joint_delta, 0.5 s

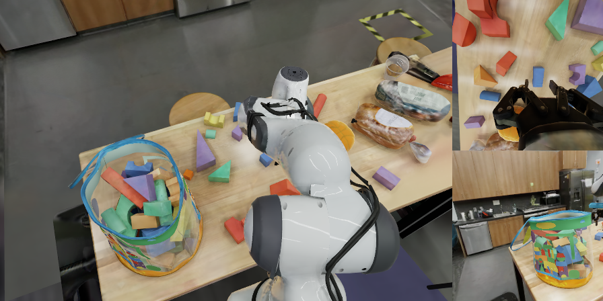R joints -24 -4 -13 -132 1 129 48, 408 -297 110, 1 3 -100, 100 8 1, 57. Camera 3 147 1031, 44 -28 -85, -54 -84 0

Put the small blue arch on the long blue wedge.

R502532502518484520514501
